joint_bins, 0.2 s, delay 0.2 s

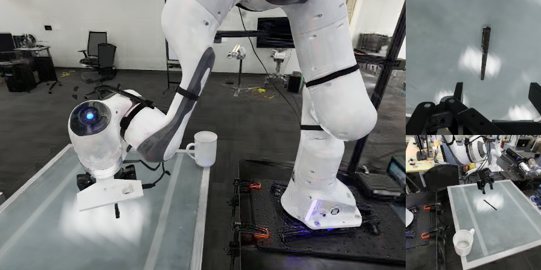R joints 0 24 15 -122 -58 136 123, 581 76 106, 24 -44 -87, 89 45 2, 80. Camera 267 599 580, 8 -88 -47, -100 -10 1

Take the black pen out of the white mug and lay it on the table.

128 128 129 128 128 128 128 254
